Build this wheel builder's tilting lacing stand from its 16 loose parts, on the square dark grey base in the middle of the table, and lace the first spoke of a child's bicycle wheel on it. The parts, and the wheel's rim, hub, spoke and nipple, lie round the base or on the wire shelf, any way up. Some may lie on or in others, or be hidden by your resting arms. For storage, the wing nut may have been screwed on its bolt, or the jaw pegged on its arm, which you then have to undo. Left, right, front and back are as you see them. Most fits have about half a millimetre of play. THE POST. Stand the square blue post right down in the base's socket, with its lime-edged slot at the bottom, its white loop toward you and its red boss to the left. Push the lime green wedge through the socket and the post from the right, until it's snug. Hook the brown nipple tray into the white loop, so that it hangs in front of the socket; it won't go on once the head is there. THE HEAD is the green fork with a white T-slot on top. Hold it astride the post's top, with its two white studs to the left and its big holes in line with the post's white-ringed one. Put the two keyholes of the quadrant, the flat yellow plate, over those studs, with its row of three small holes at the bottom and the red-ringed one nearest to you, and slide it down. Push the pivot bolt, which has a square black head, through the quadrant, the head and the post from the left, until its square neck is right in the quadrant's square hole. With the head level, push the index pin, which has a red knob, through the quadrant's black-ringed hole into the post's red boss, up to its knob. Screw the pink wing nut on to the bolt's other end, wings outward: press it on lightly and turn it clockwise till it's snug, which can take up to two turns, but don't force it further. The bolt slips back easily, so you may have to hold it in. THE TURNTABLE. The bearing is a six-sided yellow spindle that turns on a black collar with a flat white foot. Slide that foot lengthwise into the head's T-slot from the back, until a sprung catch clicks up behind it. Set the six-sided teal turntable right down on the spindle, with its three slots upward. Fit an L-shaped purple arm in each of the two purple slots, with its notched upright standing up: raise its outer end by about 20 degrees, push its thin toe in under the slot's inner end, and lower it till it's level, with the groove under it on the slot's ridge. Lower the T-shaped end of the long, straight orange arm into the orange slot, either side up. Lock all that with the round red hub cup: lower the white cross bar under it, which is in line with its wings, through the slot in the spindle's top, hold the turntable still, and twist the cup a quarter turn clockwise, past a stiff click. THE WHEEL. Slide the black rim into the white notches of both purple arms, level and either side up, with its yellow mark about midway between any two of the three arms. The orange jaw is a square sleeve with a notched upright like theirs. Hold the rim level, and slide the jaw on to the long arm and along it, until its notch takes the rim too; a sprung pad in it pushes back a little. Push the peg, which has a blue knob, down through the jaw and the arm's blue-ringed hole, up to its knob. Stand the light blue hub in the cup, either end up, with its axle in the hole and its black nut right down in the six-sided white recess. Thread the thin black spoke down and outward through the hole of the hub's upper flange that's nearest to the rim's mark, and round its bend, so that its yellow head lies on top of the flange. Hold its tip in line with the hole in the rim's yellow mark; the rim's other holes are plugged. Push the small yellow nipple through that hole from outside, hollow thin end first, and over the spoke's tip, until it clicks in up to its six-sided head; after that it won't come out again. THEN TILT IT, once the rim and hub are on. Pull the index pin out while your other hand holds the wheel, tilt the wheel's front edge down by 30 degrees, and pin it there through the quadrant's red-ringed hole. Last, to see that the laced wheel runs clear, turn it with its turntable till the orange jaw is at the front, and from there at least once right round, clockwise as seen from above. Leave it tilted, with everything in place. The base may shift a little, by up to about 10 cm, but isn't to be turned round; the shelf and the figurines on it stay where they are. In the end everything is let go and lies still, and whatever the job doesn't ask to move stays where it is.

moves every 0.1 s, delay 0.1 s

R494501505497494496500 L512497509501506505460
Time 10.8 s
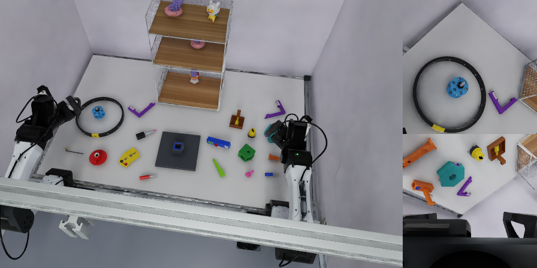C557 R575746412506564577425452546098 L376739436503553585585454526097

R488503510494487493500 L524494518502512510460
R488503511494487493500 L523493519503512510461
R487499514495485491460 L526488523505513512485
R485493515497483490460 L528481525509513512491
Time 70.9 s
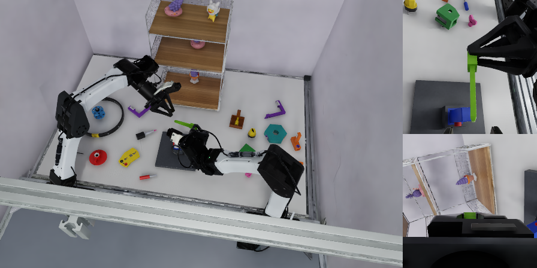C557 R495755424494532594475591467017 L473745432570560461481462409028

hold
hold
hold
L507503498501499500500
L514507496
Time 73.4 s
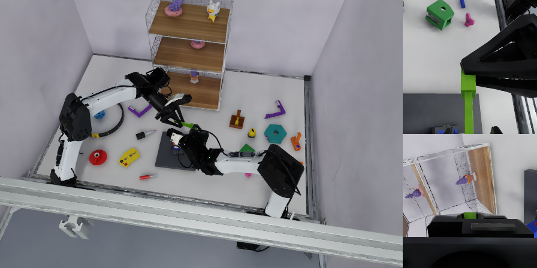C557 R495755424494532594475591467017 L483753425569560459481461410028

L501497501
L500496501
L500496500
L500495500
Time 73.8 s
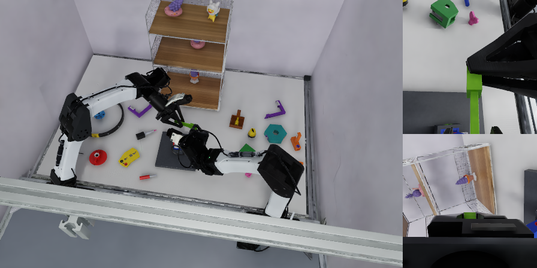C557 R495755424494532594475591467017 L483754426569561461483461409028

L500495500
L500495500
L500495500
L500495500
L500496500
L500496500
L501497500
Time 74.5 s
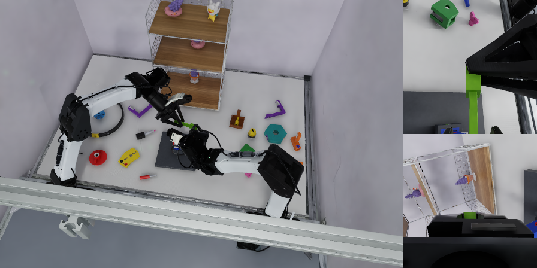C557 R495755424494532594475591467017 L483754426569561461483462409028

hold
hold
L500500500499500500471
L500501499499500500471
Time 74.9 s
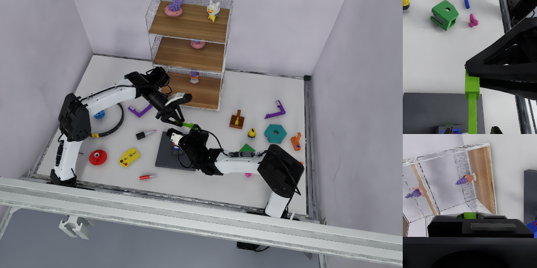C557 R495755424494532594475591467017 L483753426570561462483462409021

L500502499499500501486
L500501499499500500494
L500501499499500500494
L499501499499500500494
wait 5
R503502500499501499516
R506504499498503499516
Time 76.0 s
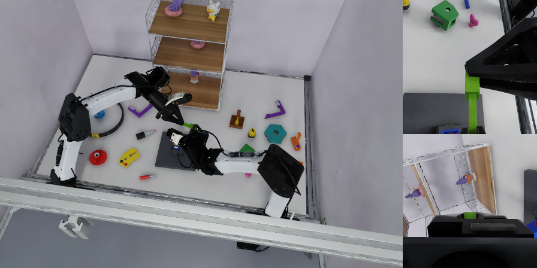C557 R495755424494532594475591467017 L483753426569561462483462409006

R505500485498502499514 L500501500
R503493471499500499500 L501500501
R502486462500499500500 L502499502
R502475480495496505500 L503499503
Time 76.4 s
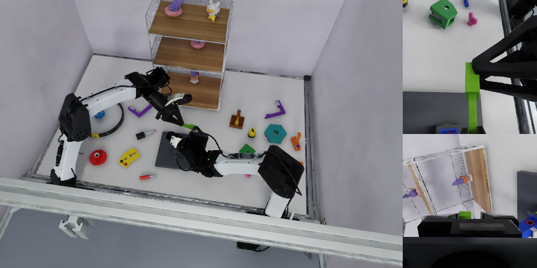C557 R493756417492535593477590464031 L483753425569561461483461410006

R503468504491494510500 L503498504
R506472517491497510500 L503498504
R502463521490493514500 L503498504
R498460516488489516500 L503498504
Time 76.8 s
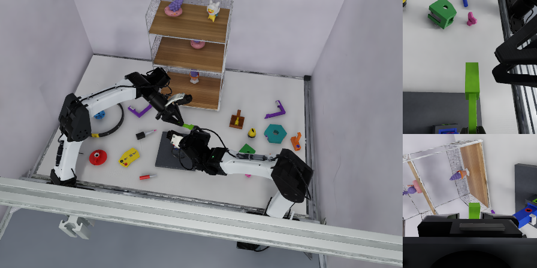C557 R494750418487540591473586458031 L483753425569561461483461410006

R500451515487486518500 L503498504
R503443513488486520500 L503499504
R501453505490487517500 L502501503
R503456498491486515500 L501504503
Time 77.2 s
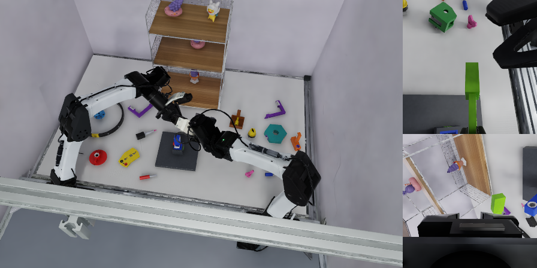C557 R495739424473547584464576446031 L483752425570560461482462409006

R505458495491486515500 L500505502
R507457495492487514500 L500506502
R510447493494487517500 L500506502
R510443488495486518500 L500506502
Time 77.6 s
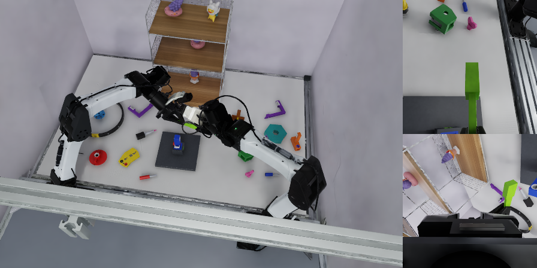C557 R498728425457551575461565434031 L484752426570560461482462409006

R511446487495487517500 L500504502
R506461488492486518500
R499476489489484518500
R492501494485484518500
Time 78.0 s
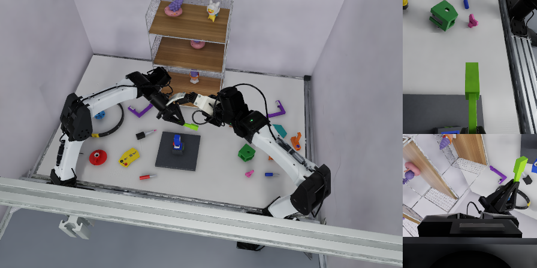C557 R502718425445548568459555428031 L484753426569561461482461409006

R486515497482484518500
R483527500480485518500
R483535502479486517500
R487534501479487518500
